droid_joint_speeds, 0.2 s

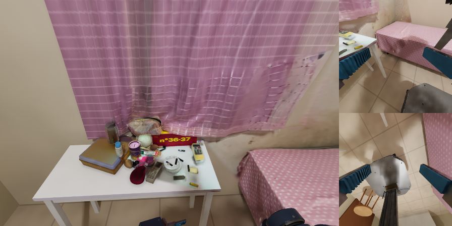R joints 141 -82 17 121 59 -116 -60, 306 -214 107, 1 0 -100, -35 -94 0, 91. L joints -68 -107 149 -111 7 46 23, 398 -67 126, 44 -82 -38, -88 -47 0, 92. Torso joints 556. Base. Head 0 30. Camera 142 1 742, 87 0 -50, 0 -100 0

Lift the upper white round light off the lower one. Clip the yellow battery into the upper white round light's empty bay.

[0.00, 0.00, 0.00, 0.00, 0.00, 0.00, 0.00, 0.01, 0.00, 0.00, 0.00, 0.00, 0.00, 0.00, 0.00, 0.01, 0.000, 0.048, 0.014, 0.00, 0.00, 0.00]
